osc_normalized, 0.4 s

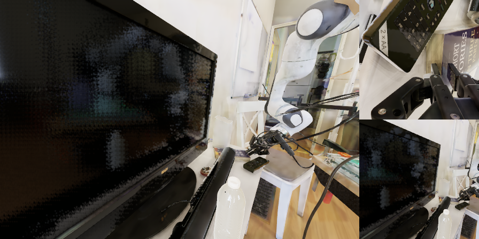R 445 290 35, -6 72 -69, -5 69 72, 19. Camera -347 527 403, 94 22 -24, 24 -97 3

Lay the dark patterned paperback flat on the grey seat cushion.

[0.000, 0.000, 0.000, 0.000, 0.000, 0.000, 0.57]
